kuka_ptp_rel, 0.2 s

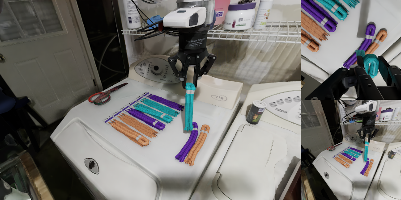R joints 21 27 -59 -91 22 104 98, 575 -294 212, -3 -2 -100, 68 -73 -1, 30. Camera 194 -488 446, 59 58 -57, 66 -75 -8

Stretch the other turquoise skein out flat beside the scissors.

PTP_REL {A1 2.96, A2 -3.19, A3 4.04, A4 -1.80, A5 -3.75, A6 1.55, A7 -12.25}
GRIP(0.0)
